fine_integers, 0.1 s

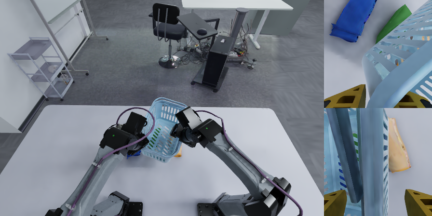R 275 -45 234, 43 20 -88, -32 -88 -36, 57. L 230 144 238, 41 -9 -91, 50 -81 31, 18. Camera -86 40 874, 64 1 -77, 2 -100 0
27508,-4506,23419,-27255,5702,-5684,5702,23016,14439,23810,27490,8507,5513,1765

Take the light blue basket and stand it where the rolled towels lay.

28000,-4100,22784,-27362,5566,-5520,5248,23016,14444,23803,27493,8507,5511,0
